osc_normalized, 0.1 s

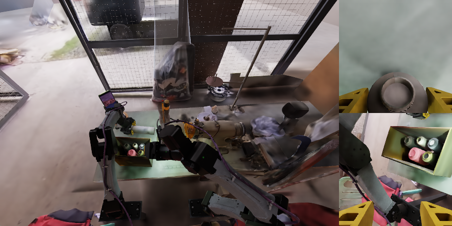R 180 41 671, 36 70 -62, 25 -71 -66, 41. L 484 231 373, 12 -33 -94, 97 -14 18, 53. Camera -59 -34 1196, 64 -1 -77, -3 -100 -2

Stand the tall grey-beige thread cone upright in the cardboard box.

[0.000, 0.000, 0.000, 0.000, 0.000, 0.000, 0.13, -0.002, 0.000, 0.044, 0.005, -0.009, -0.003, 0.73]
